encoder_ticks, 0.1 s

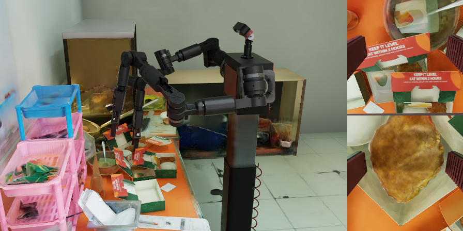R joints -10 88 39 -36 60 80 45, 545 33 38, 14 11 -98, 12 -99 -10, 83. L joints 4 66 -47 -61 -63 105 -46, 632 259 226, 20 -2 -98, -9 -100 0, 84. Camera 508 1778 859, -10 -93 -34, -99 10 0
1933,3053,2496,1637,2730,2960,2557,83,2095,2797,1509,1353,1336,3245,1526,84

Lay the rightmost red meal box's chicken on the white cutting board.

1932,3056,2495,1641,2728,2957,2553,86,2098,2799,1511,1351,1340,3240,1525,86
